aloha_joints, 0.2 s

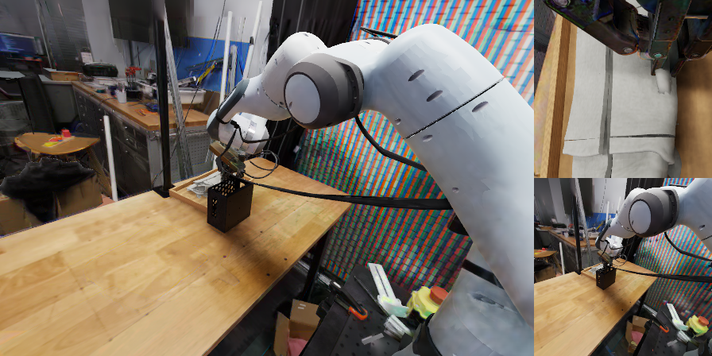R joints 3 52 -23 -84 49 146 32, 766 -182 54, 36 9 -93, -91 -18 -37, 9. Camera 138 374 498, 54 -72 -44, -76 -64 13
[0.057, 0.908, -0.396, -1.467, 0.854, 2.544, 0.555, 0.11]

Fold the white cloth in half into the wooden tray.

[0.062, 0.886, -0.386, -1.507, 0.870, 2.579, 0.528, 0.00]
